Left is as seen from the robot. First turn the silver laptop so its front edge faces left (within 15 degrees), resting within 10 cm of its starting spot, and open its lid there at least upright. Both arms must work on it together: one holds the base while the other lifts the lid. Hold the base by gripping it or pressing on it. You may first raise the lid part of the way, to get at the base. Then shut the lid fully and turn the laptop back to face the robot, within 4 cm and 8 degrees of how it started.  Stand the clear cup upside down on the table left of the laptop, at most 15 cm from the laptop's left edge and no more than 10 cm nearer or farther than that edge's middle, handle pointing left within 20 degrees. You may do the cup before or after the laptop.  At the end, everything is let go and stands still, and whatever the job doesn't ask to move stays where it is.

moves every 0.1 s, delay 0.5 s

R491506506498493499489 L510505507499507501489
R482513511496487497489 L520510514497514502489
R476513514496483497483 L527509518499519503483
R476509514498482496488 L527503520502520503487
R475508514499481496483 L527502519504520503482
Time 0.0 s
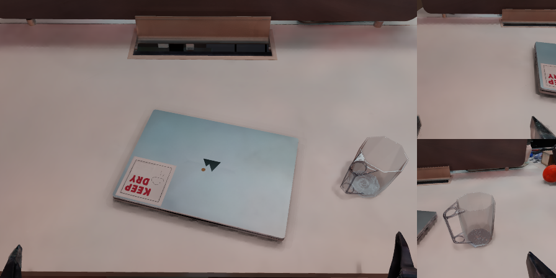C552 R573610297505508599600501495088 L423617294504523597600499496088

R475508514500482496488 L526500519504520503488
R475508514500482497483 L526499520504520503483
R476506515500482497488 L527501520502520503488
R476505515500482496483 L527504518501520503483
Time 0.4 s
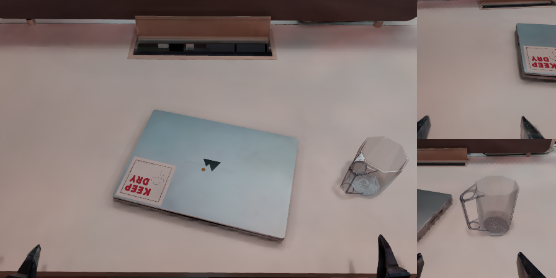C552 R566617300490518598599499511070 L430624299520533592598499479070

R476507515500482496488 L527507517500520503488
R475510514498482496482 L527509515499520503483
R475510513498481496487 L527509515499520503488
R484505507499488498494 L517506508499513502493
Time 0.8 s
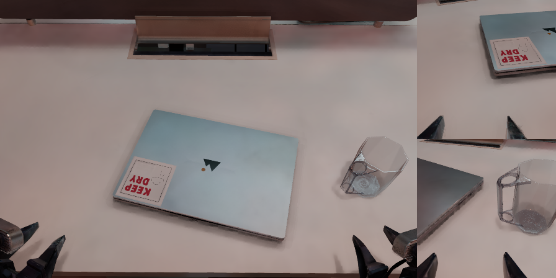C552 R558625304469526591594497533048 L439628306541536584590500455047

R486506505499489498488 L515507505499511502488
R484508507498489498489 L517508507498512502489
R484509506497488498494 L517508508498512502494
R490506502498492499500 L510505503499508501500
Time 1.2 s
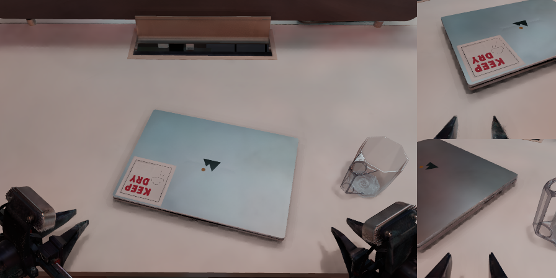C552 R549630309451532581585496553026 L449631314559539570576502435026

R491505501498493499488 L508505501499507501488
R491505502498494499488 L509504503499507501488
R491505502498494499500 L509503503498507501500
R492505501498494499500 L508503501498507500500
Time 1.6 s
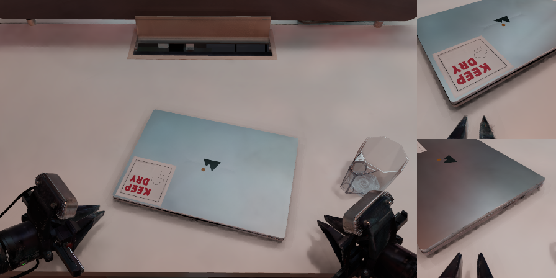C552 R544632312441536572576495565013 L455634318568542560565502424012

R492505501498494500500 L508504501499506500500
R492505501498494500500 L508504501499506500500
R492504501499495499500 L508503502499506500500
R494503500499496499500 L506501501499505500500
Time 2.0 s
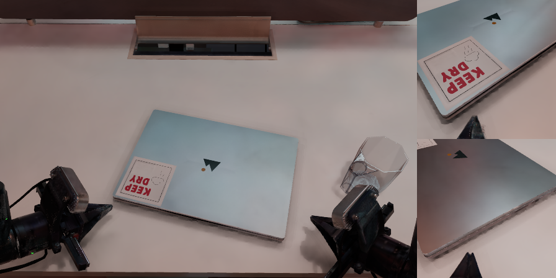C552 R541634313436538567571495571000 L458636320572544553558502419000

R496502499 L503501498
R498501498 L502500498
R498500498 L501500498
R498500498 L501500498
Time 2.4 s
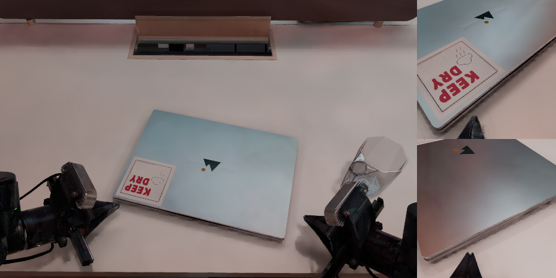C552 R539636314433540562566496575000 L460637322575546548553502415000

R498499499 L501500498
hold
hold
hold
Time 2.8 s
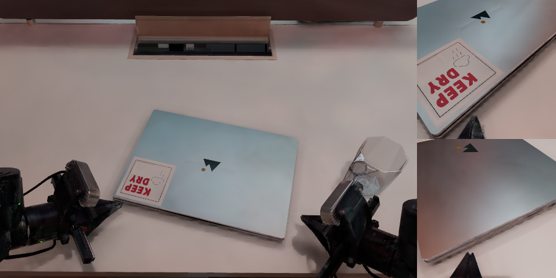C552 R538637314432541561565496576000 L461638322576546546551501414000

hold
hold
R499510501500506501500 L502510501
R498520501500512501500 L503520502
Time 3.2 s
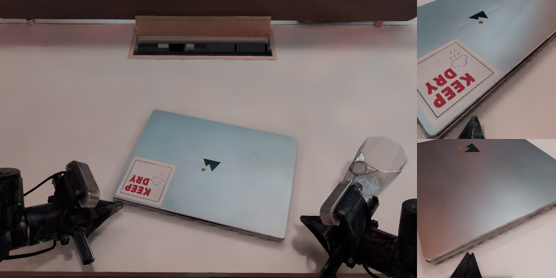C552 R538637314431541560564497576000 L461638321577546545550501413000

R499521504500514500500 L503520504
R500513508502514500500 L502516506
R498506507502509501500 L502508510
R496501506502505501500 L502502511
R494498504501503500500 L501498509
R494499501 L499499506
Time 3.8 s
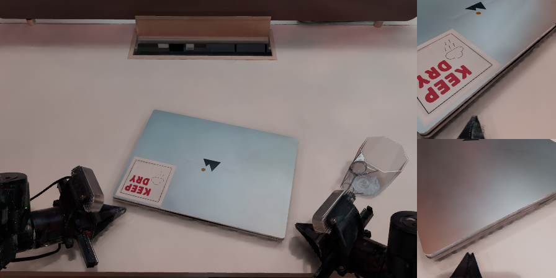C552 R536642313435542563569498572000 L462643321577546543549500413000

R493499499500501500500 L498500506
R488499498500499501500 L497501507
R482498495500491501500 L492501509
R476497493501483502500 L487501512
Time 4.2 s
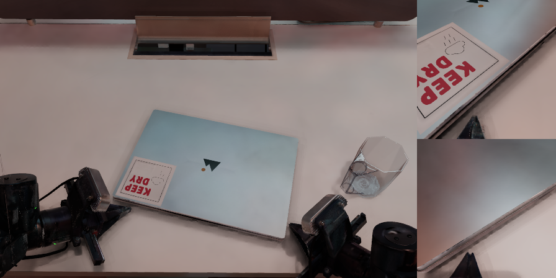C552 R534645315440541569575497566000 L463646324578546544549501413000

R470497490500476503500 L483501516501497502500
R466496487500472503500 L481502516500497502500
R465496485500471503500 L482502516
R466496485500470504500 L483501515
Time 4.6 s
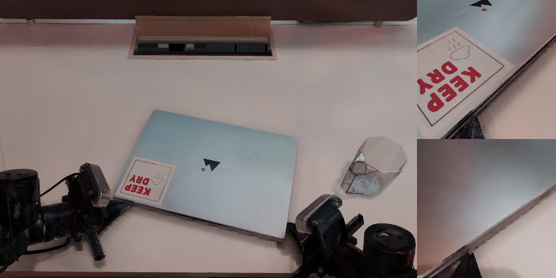C552 R533646315444542571577495563000 L463645326578545543548500412000

R466496485500471504500 L484501515
R467496486499472503500 L484501515
R466496487500473503500 L484501517
R466497488500475503500 L484501518
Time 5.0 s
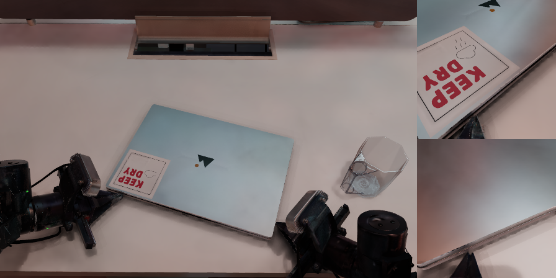C552 R527646315432543559564494577000 L458645331578545544549500413000

R467499490500480502500 L485501519
R468501490499484501500 L486501519
R470501492499491501500 L488501518501500501500
R473501494499496501500 L490500516
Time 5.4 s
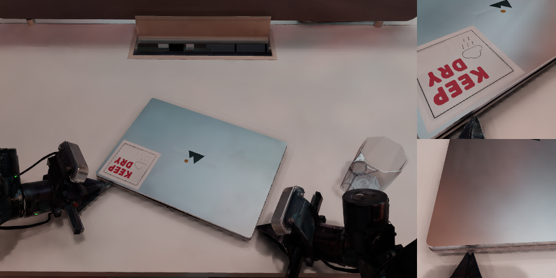C552 R519645312417543537538496592000 L451645337577546545550500413000

R477500497 L491500514
R480500499500501500500 L493500513
R495488497500501499500 L495500505
R509476495 L497500499
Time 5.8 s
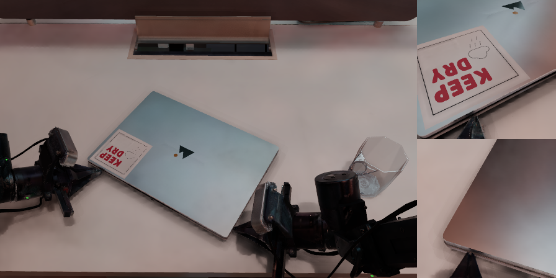C552 R509644310411541518518495598000 L445645345577546545550500413000

R514474495500499499500 L498500496
R516486509498498495500 L499500495
R517493523498498492500 L499498496
R518493529498497492500 L498496497
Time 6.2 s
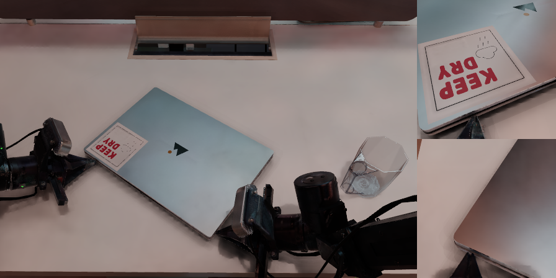C552 R502644309410541516516497599000 L442645350577546545550501414000

R512500515497497494500 L498496498
R512501514497497494500 L498496497
R514499523497497493500 L498496497
R516496530498496492500 L497496497
